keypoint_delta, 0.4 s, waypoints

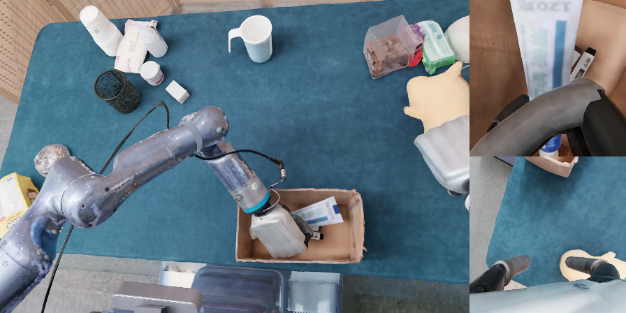R 227 621 148, 3 99 -10, -37 10 93, 44, tips -14 94 121, -31 131 144, -34 76 91, -46 75 79, -60 76 58. L -27 784 85, 11 94 32, 28 28 -92, 41, tips 3 93 119, 20 134 140, 25 79 87, 42 76 78, 55 79 64. Camera 859, -18 94 29, 98 18 0

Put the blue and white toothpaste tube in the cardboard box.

R500500500502500496499501504t500501499i500500500l500500500 L500502501488488537511511462t500500500i500500500
